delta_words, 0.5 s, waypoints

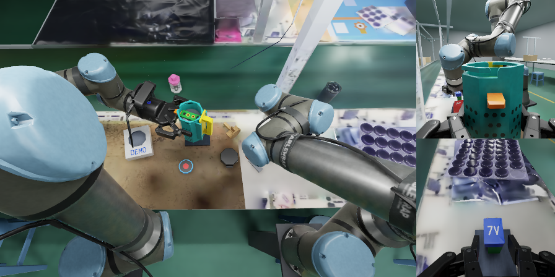R 371 660 294, 70 71 -11, -16 0 -99, 46. L -44 516 282, 93 0 -37, -37 0 -93, 69. Camera 749, -1 91 41, 100 1 0

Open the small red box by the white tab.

R left 28 up 25 near 1 tipnear 1 ccw 6 tipleft 1 close 1 L right 0 close 40
